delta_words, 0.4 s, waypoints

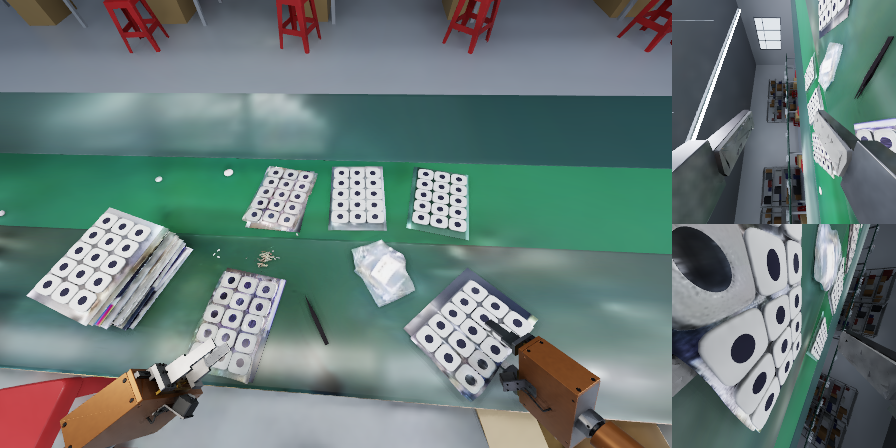R 292 571 53, -35 59 73, -28 -81 52, 84. L -208 441 32, 76 2 64, -1 100 -1, 45. Base. Camera 626, -3 86 50, 100 4 0

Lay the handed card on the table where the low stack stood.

R right 13 down 2 near 22 tipnear 4 open 1 L right 0 open 1 B500500502
